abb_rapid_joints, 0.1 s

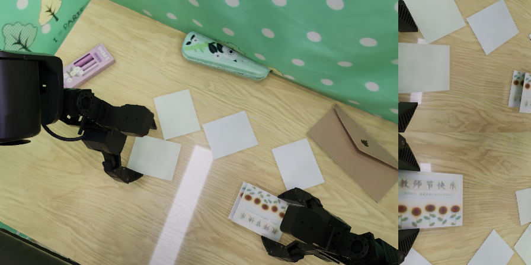R joints 41 -63 -9 -140 -1 35 59, 246 -221 18, 2 45 -89, 100 -6 -1, 88. L joints -38 59 -58 -142 34 74 -29, 274 88 34, 5 -39 -92, -99 -14 1, 102. Camera 184 -72 765, 23 9 -97, 38 -93 0
T_ROB_R: MoveAbsJ [40.6,-62.7,-9.5,-140.2,-1.3,34.6,59.2], vmax, fine, tool0;
T_ROB_R: g_MoveTo 88.0;
T_ROB_L: MoveAbsJ [-37.8,59.1,-57.5,-142.4,34.2,73.6,-28.8], vmax, fine, tool0;
T_ROB_L: g_MoveTo 102.2;

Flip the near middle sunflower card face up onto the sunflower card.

T_ROB_R: MoveAbsJ [36.4,-65.2,-4.4,-142.8,0.0,40.4,58.1], vmax, fine, tool0;
T_ROB_R: g_MoveTo 77.8;
T_ROB_L: MoveAbsJ [-40.4,55.4,-59.5,-142.3,33.7,79.9,-28.5], vmax, fine, tool0;
T_ROB_L: g_MoveTo 101.9;
